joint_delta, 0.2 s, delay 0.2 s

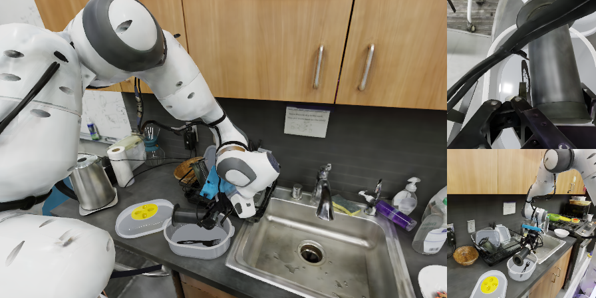R joints 12 33 -31 -128 59 112 15, 426 -14 121, -14 68 -72, 98 18 -1, 57. Camera -57 -327 697, 81 36 -47, 38 -92 -6

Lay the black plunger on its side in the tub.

R479581532540547518455459
